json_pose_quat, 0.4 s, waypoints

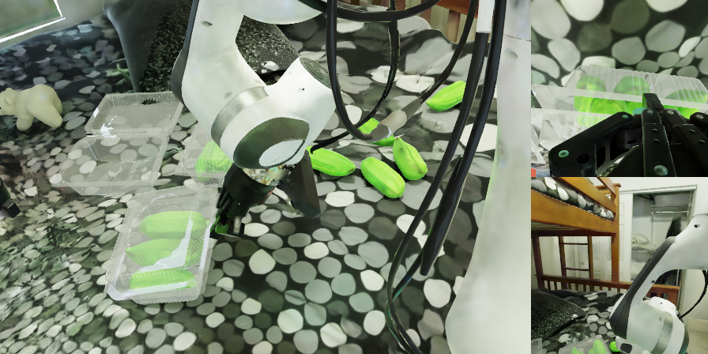R 289 393 96, -7 53 -84, -98 -19 -4, 0. Camera -250 176 724, 72 16 -67, 13 -99 -10
{"arm": {"position": [0.289, 0.393, 0.096], "rotation": [0.190, -0.744, 0.607, 0.204], "gripper": 0.000}}

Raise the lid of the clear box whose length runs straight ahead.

{"arm": {"position": [0.281, 0.420, 0.157], "rotation": [0.184, -0.744, 0.611, 0.200]}}
